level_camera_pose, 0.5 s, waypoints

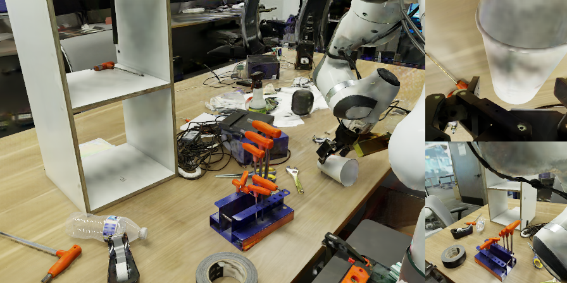R 380 583 1035, -18 91 36, -89 0 -46, 83. Camera 634, 0 45 89, 100 0 0
R595646509482591536411500454083

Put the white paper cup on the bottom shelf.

R595646508481592536411500454083
